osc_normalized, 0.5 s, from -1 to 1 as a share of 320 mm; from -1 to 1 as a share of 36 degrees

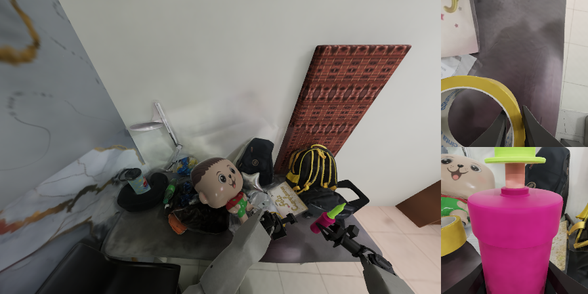R 427 -466 163, 79 61 0, 61 -79 0, 46. L 405 -257 124, 9 -59 -80, -99 -16 1, 15. Base. Camera 153 60 878, 79 1 -61, 0 -100 0

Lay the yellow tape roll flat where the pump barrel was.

[0.000, 0.000, 0.000, 0.000, 0.000, 0.000, 0.28, 0.039, 0.003, -0.173, 0.071, 0.026, 0.013, 1.00, 0.000, 0.000, 0.000]
